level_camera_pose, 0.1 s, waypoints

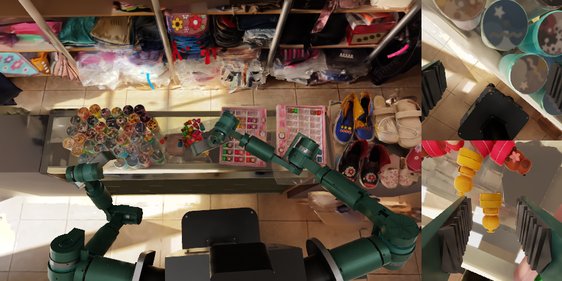R -27 1225 356, -15 98 16, 91 8 41, 34. L -438 1164 257, -1 96 29, 74 -19 65, 80. Camera 1272, -1 95 30, 100 1 0
R493806339485598516591508541034 L390791314499596529574481565080

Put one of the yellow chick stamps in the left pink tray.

R493808339485598516591507542035 L391791314499596529574481564080
